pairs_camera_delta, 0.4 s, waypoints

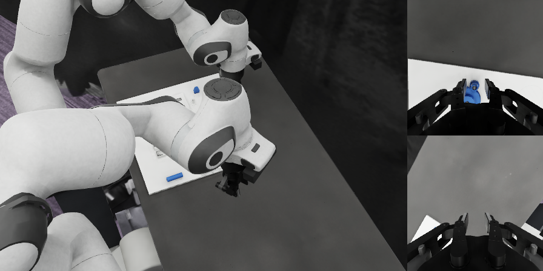R 85 117 1034, 16 61 77, -58 69 -43, 32. L 93 -132 1449, 4 58 81, 50 70 -52, 35. Camera 1140, 0 -59 -80

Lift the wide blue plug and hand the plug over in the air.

R: position x=+5 y=-53 z=+140 rotation rx=-3.4 ry=-12.7 rz=-29.4 grip=+1 | L: position x=-29 y=-36 z=-57 rotation rx=-13.0 ry=-19.1 rz=-12.9
